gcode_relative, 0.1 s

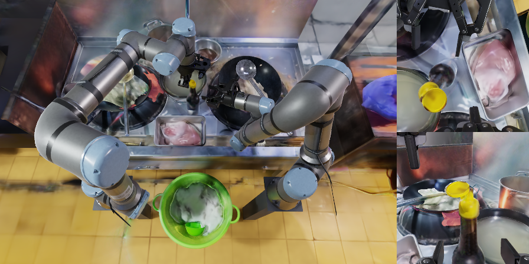R 445 -35 266, 47 82 -33, 87 -50 0, 69. L 417 57 354, -1 1 -100, -95 33 1, 0. Camera -220 12 1202, 43 -1 -90, 0 -100 1

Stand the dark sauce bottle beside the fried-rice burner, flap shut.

T1 G91 G1 X5.3 Y9.8 Z-3.8 A0.0 B0.0 C0.0 S69.3
T2 G91 G1 X2.2 Y-3.2 Z-10.7 A0.0 B0.0 C1.4 S0.4
